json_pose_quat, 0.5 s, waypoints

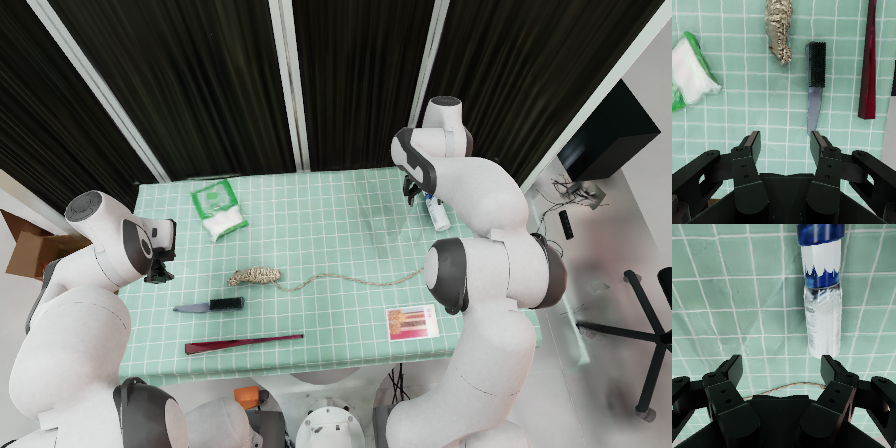R 608 -316 112, -32 0 -95, 2 -100 -1, 75. L 407 373 202, 0 -10 -100, -100 -6 0, 49. Camera 51 -33 1179, 42 -2 -91, -4 -100 0
{"right": {"position": [0.608, -0.316, 0.112], "rotation": [0.001, -0.987, -0.010, 0.160], "gripper": 0.075}, "left": {"position": [0.407, 0.373, 0.202], "rotation": [0.034, 0.728, -0.684, 0.034], "gripper": 0.049}}

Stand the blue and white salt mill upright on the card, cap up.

{"right": {"position": [0.642, -0.355, 0.093], "rotation": [-0.014, -0.982, -0.079, 0.173]}}
